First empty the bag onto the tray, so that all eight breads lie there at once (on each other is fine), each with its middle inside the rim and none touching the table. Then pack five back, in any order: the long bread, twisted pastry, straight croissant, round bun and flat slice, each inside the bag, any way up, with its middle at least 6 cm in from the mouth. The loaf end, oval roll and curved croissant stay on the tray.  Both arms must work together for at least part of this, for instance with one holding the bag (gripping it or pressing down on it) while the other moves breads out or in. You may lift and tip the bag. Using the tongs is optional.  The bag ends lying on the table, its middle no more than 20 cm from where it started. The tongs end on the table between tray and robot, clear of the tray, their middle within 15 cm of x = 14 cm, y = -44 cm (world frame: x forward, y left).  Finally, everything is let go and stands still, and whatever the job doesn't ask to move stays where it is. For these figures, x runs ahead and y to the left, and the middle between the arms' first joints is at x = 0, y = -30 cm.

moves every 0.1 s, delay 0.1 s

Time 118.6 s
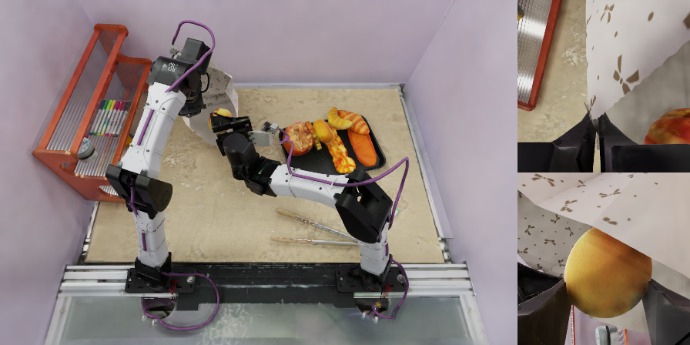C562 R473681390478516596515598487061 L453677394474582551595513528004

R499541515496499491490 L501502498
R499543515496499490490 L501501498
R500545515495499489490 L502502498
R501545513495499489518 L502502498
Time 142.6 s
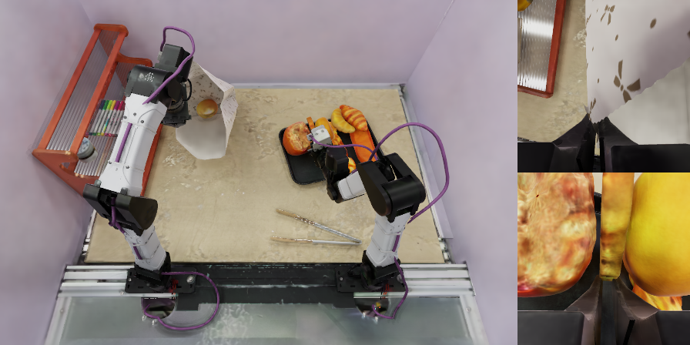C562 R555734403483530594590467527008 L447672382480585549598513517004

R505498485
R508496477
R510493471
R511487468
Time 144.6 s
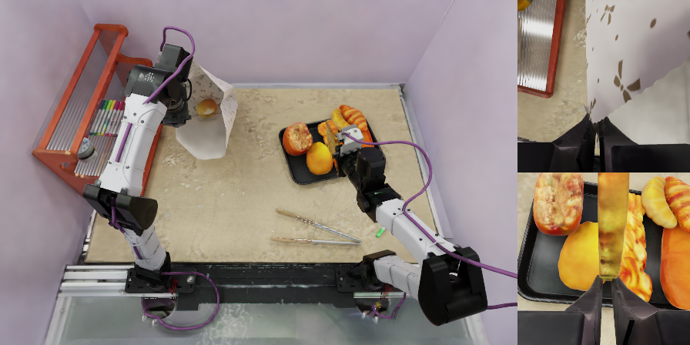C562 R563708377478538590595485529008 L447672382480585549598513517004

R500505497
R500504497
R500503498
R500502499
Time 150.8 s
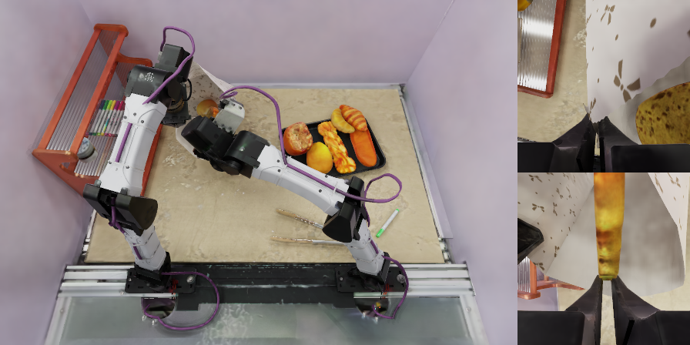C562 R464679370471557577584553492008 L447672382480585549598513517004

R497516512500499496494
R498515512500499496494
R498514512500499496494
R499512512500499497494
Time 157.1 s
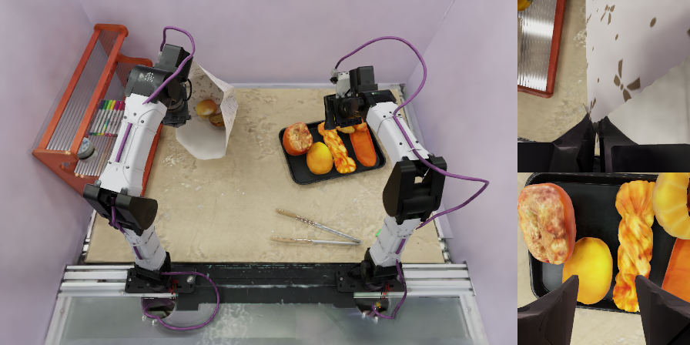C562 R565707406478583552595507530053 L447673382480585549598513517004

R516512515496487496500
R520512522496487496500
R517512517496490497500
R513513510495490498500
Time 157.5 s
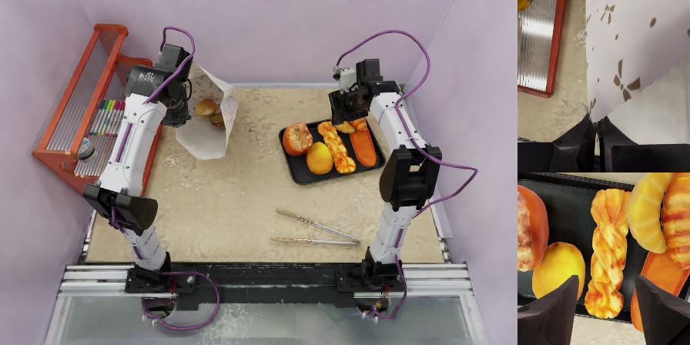C562 R572710412479585548593501538053 L447673382480585549598513517004

R508510507495491499500
R507507509496491499500
R507508508496493500500
R505509505496494500500
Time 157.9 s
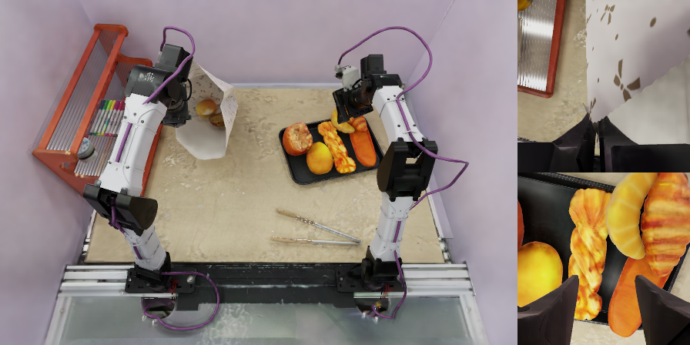C562 R577712416480588544590498543053 L447673382480585549598513517004

R503509502496494501500
R501507503497495501500
R502506503498495502500
R502506504498496502500
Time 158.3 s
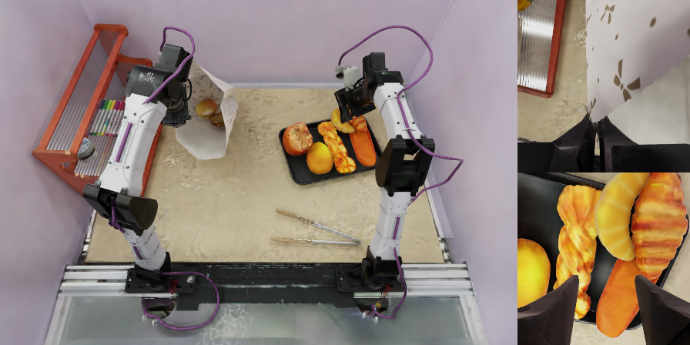C562 R579714417481589541589497546053 L447673382480585549598513517004

R502506504498496502500
R499505503498497502500
R496504501498497503500
R495503499498498503500
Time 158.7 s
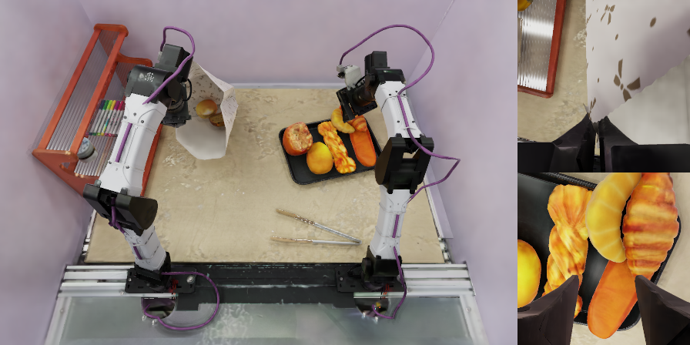C562 R581714418482590540588497548053 L447673382480585549598513517004

R495503499498498503500
R495503500499498503500
R495504500499498503500
R494504500499499503500
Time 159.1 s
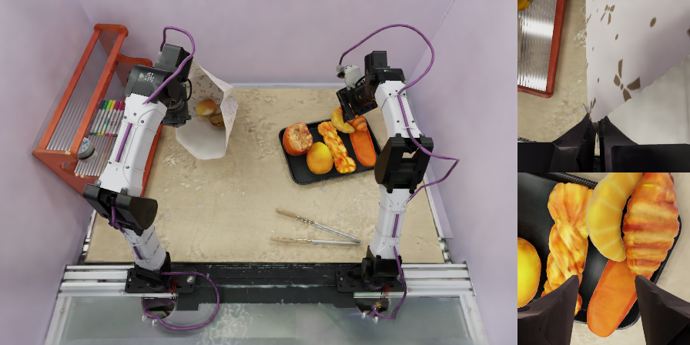C562 R581715418481590539587497549053 L447673382480585549598513517004

R495503500499499503500
R497501500
R498500500
R499498500
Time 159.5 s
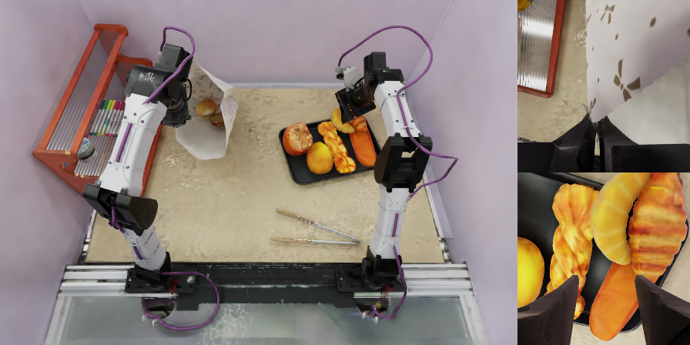C562 R580716418478590538587500550053 L447673382480585549598513517004

R500498500
R501498500
R501498500
R501498500
R501498500
hold
R500498500
hold
R499503502
R497508504
R494520509
R491531514500501501500
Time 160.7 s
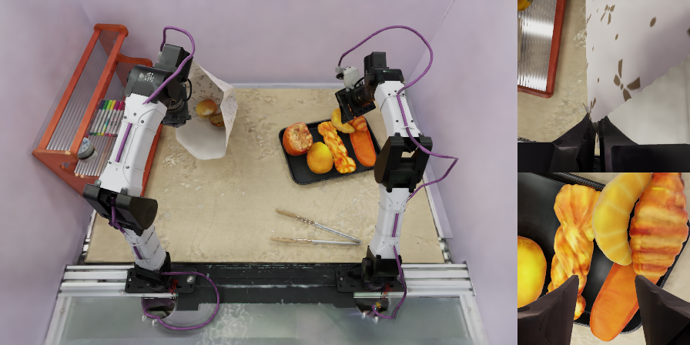C562 R580716419478590539587500550053 L447673382480585549598513517004

R489540516
R489546514
R489543510
R488534508
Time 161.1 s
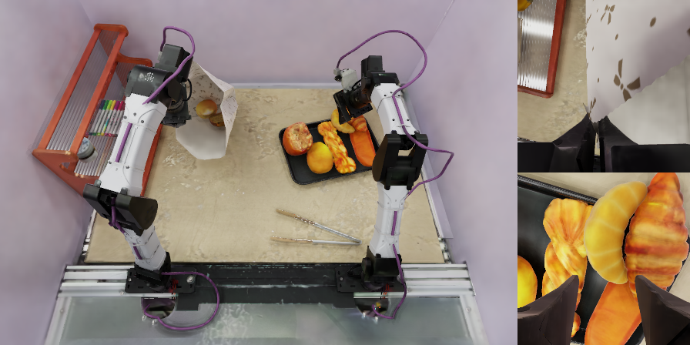C562 R580725423478590539588500548053 L447673382480585549598513517004

R488528507
R488526506
R488528505
R489530504
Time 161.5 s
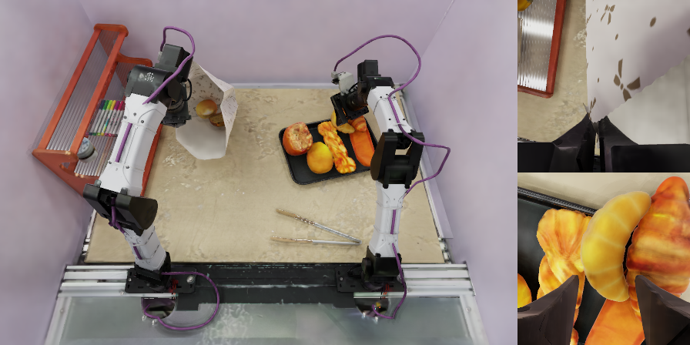C562 R579728425478589540588500548053 L447673382480585549598513517004

R490528502
R491525501
R492522499498500500460
R492521499498500500460
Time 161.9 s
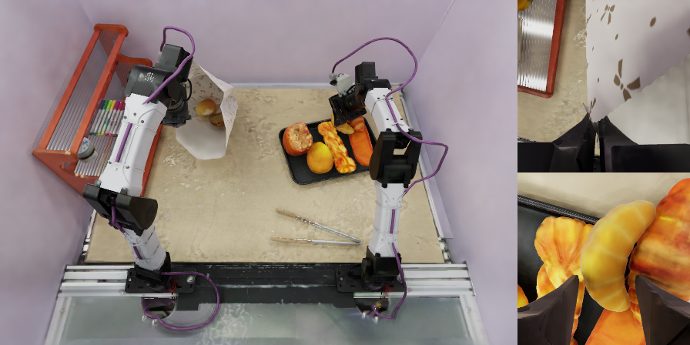C562 R578730426478589541587500548043 L447673382480585549598513517004

R492520498497500500460
R493517498497500500469
R493517498497500500469
R493515498498500500469
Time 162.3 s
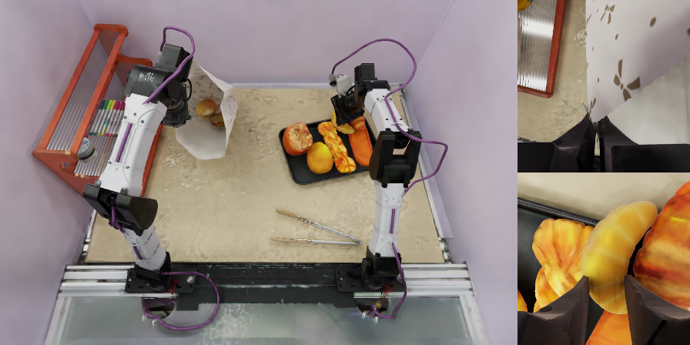C562 R578731426478589541588500548032 L447673382480585549598513517004

R493512497
R493509496
R493500494497499500490
R492492492496499500490
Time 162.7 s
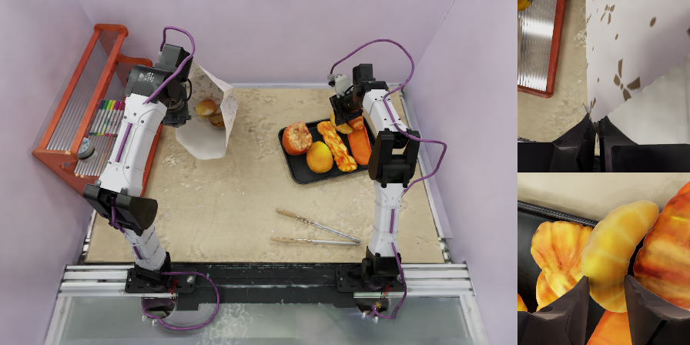C562 R577732427478588542588499548032 L447673382480585549598513517004

R490482487496499501490
R488473483496499501490
R488464476
R489454471
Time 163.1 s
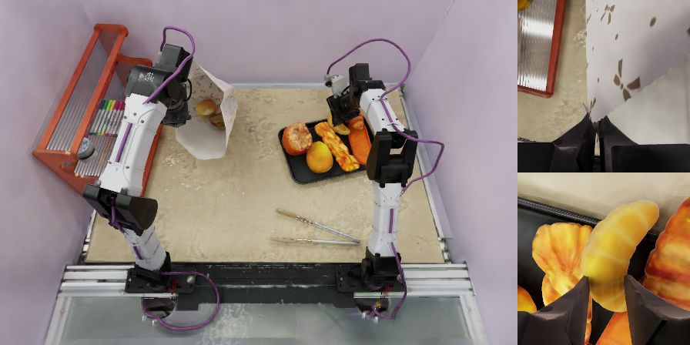C562 R573732425477589539587501549031 L447673382480585549598513517004

R492454474
R496456481
R501463490503501500490
R504472493
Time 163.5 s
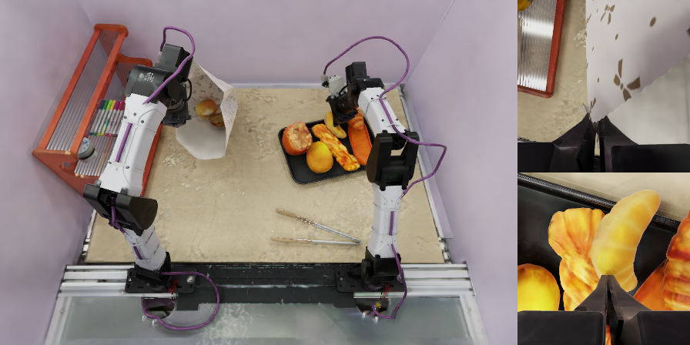C562 R570727420477590536587503549000 L447673382480585549598513517004

R505474494
R500500500500500500500
R500500500
hold
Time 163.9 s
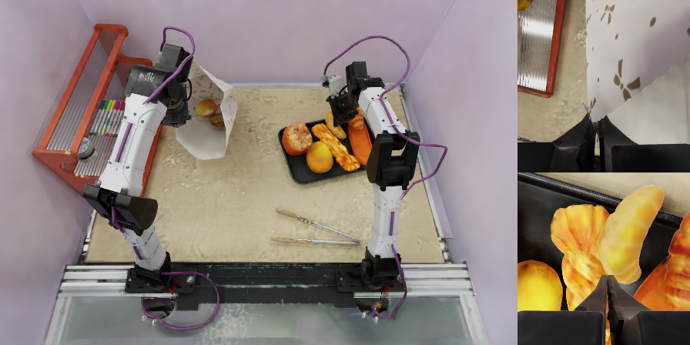C562 R570727419477591535587503549000 L447673382480585549598513517004

hold
R500499503
R500497504
R500498504
R500498503
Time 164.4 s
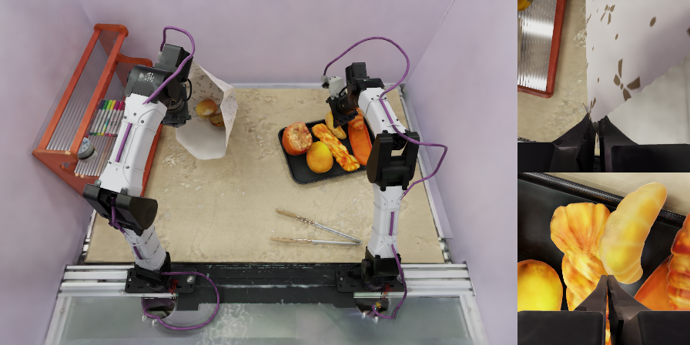C562 R570727419477591535587503549000 L447673382480585549598513517004

R500498503
R500498501
hold
hold
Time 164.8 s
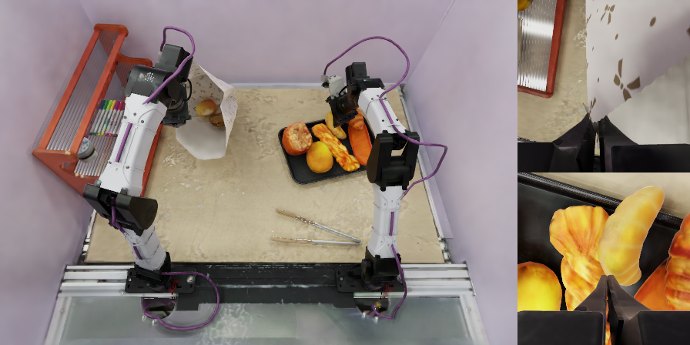C562 R570727420477590536587503549000 L447673382480585549598513517004

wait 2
R500495500
R500491500
R503484499502501501514
R505476499504502502513
R513472497510504504540
R520470496515506506540
R529473497520508508540
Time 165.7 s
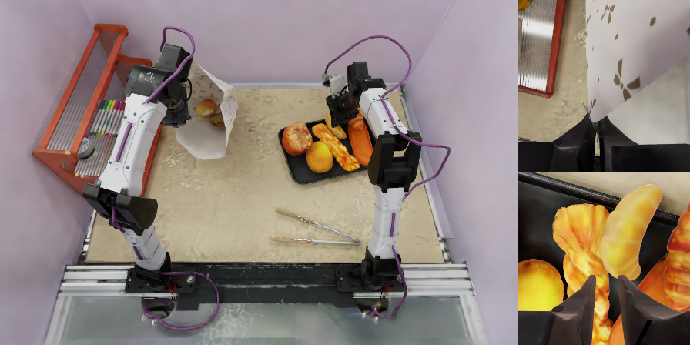C562 R571724416476589539588503548043 L447673382480585549598513517004

R537473508525511510529
R539476516526511509518
R535479519524509509509
R528480520522507507500
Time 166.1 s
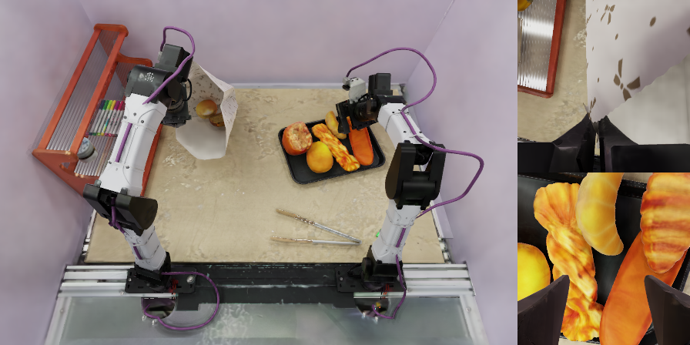C562 R582720414476579557593501538072 L447673382480585549598513517004

R517483518517504506500
R515484515514503505500
R513484513513502504500
R515487509511502504500
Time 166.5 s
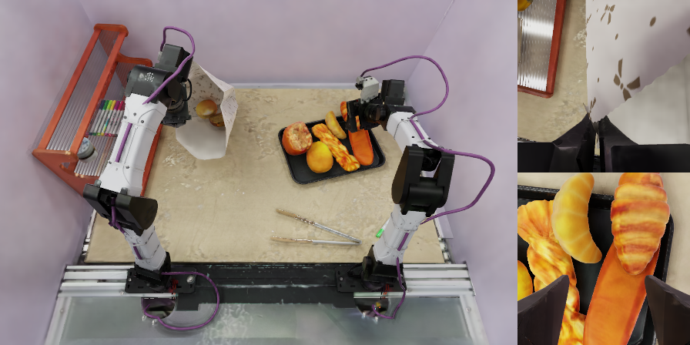C562 R587719417476570567594500534072 L447673382480585549598513517004

R516488507510503504500
R515487508510503503500
R514488507510503503500
R513488507509502503500
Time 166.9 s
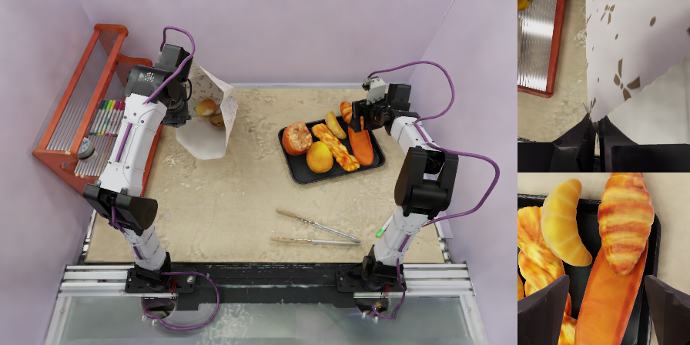C562 R590719417476566571595500531072 L447673382480585549598513517004

R512488507509502503500
R510488507507501502500
R507489505506501502500
R505489505505500501500
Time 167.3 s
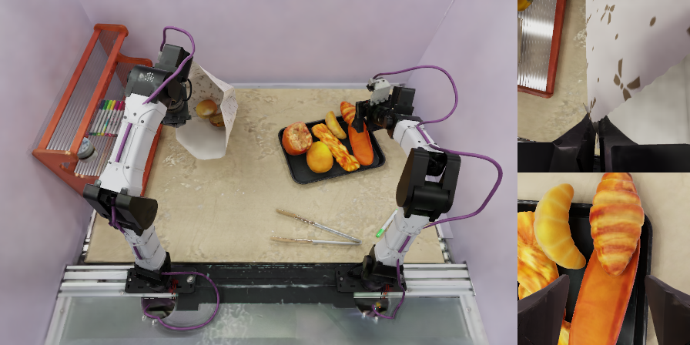C562 R592718417477563574596501530072 L447673382480585549598513517004

R505490504504500501500
R505491504504500501500
R505492503503500501500
R505492503503501501500
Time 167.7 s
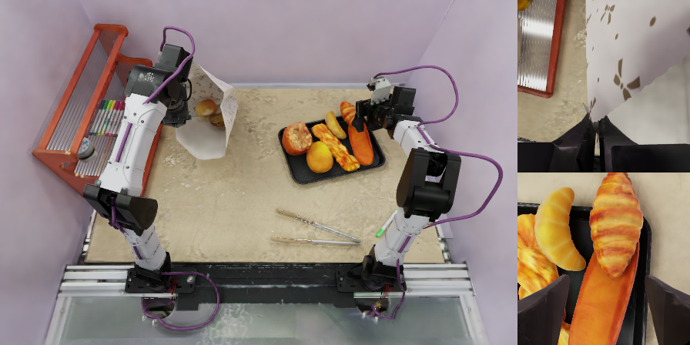C562 R593717418476561575595501530072 L447673382480585549598513517004

R503494502
R501496502
hold
hold
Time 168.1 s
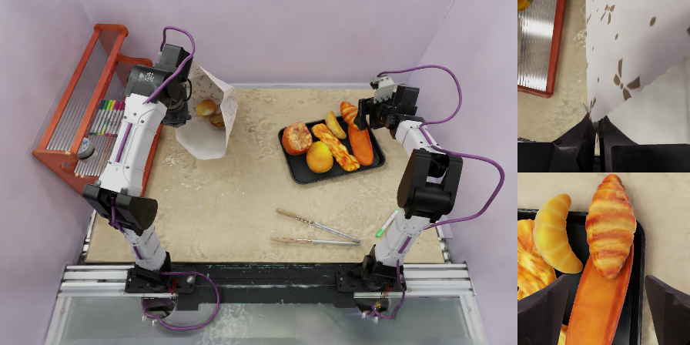C562 R593715419476560577596501529072 L447673382480585549598513517004

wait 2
R500506502
R500510504
R500522510501501500500
R499535515502502501500
R498547517
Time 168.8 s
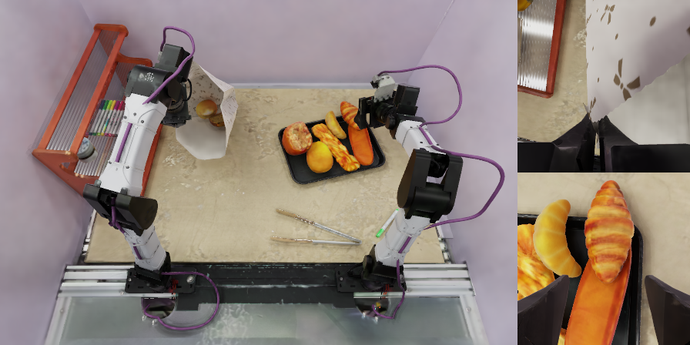C562 R594715421477556580596499529072 L447673382480585549598513517004

R497556517498502501500
R497551515498502501500
R496541514
R495533512
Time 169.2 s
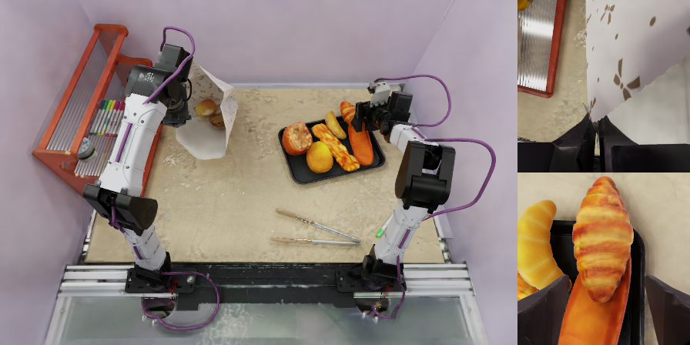C562 R594727425477556580596501527072 L447673382480585549598513517004

R494531511
R494529508
R495526506497501499500
R495521504497501499460
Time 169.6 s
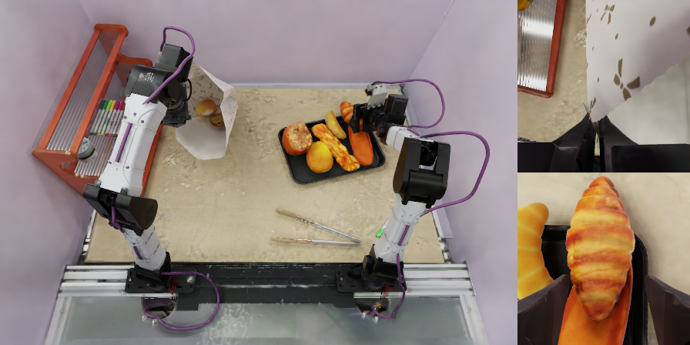C562 R594731427477555580596502527072 L447673382480585549598513517004

R496517504498501499460
R496516503498501498460
R496517502497501499460
R496517502497500499460
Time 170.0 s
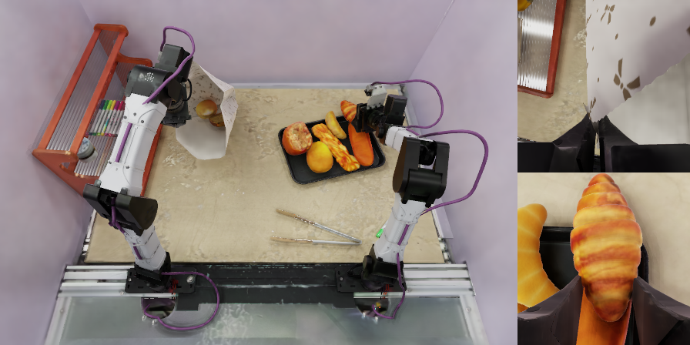C562 R594731428478554581597501526044 L447673382480585549598513517004

R496516501497500499460
R497510499497500499490
R498506496497500499490
R499499492496500500490
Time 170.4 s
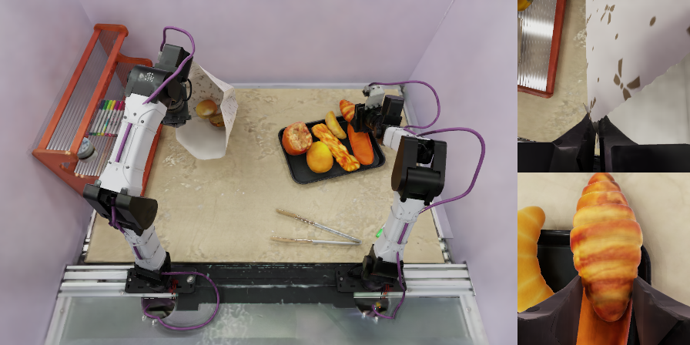C562 R593732429478554581597500526044 L447673382480585549598513517004

R501492489496500500490
R503486481496500500490
R505480474496500500490
R508473465497500500490
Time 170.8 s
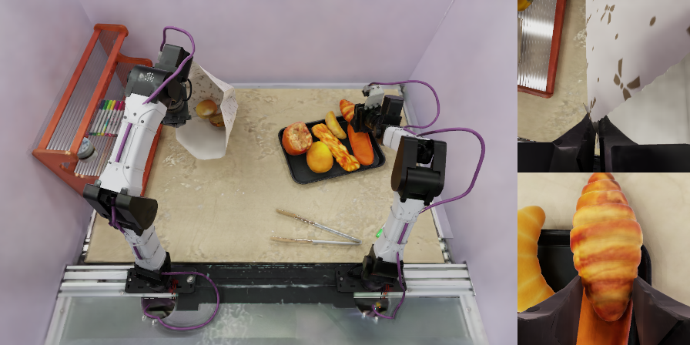C562 R593732427478555580597500526044 L447673382480585549598513517004

R510468459
R511457466
R511448475
R508438485
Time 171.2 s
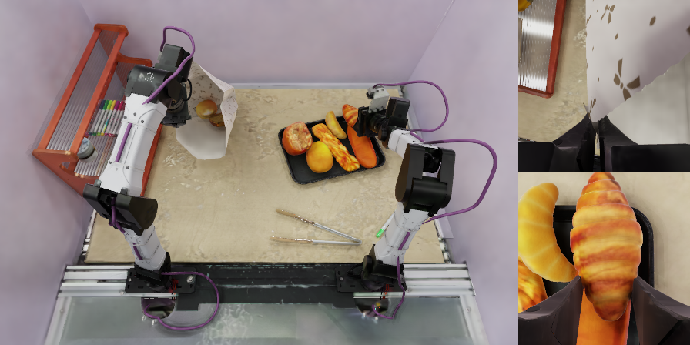C562 R594725418479558579597502524044 L447673382480585549598513517004

R504432490502497499490
R504442495503497499490
R504457495503497499490
R504475491
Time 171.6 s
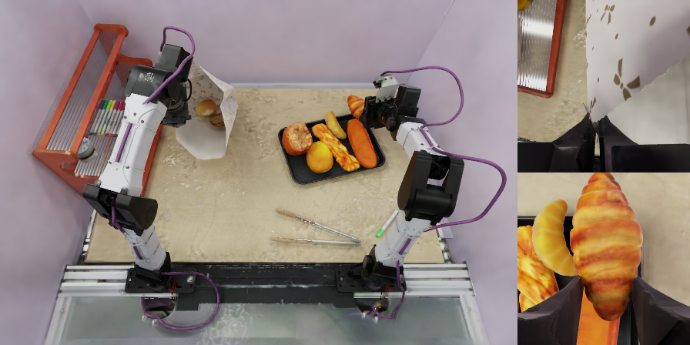C562 R594711419479557580597501525044 L447673382480585549598513517004

R504485491
R505483493
R505481495503498499490
R505480497504499499490
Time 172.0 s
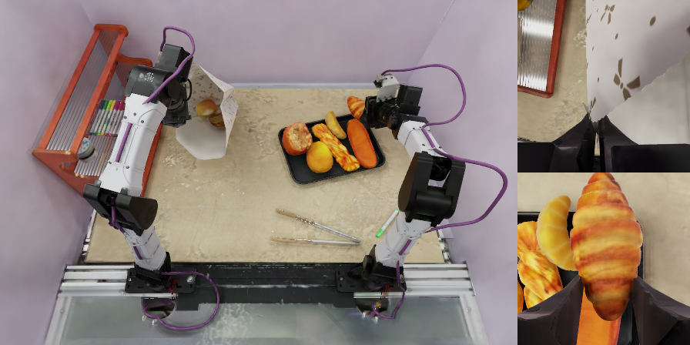C562 R595713416478560577597503525044 L447673382480585549598513517004

R502481499504499499490
R500486501504499500490
R499494502
R500502501
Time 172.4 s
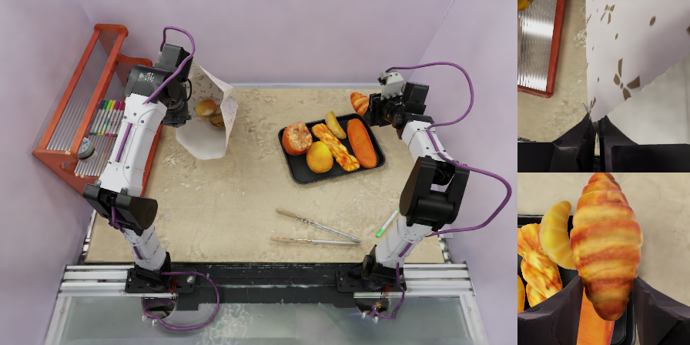C562 R595707416477556579596501527044 L447673382480585549598513517004

R501504501
R501504501
R501504501
R501504501
R501504501
R500504501
R500503501
R500504501
R500504501
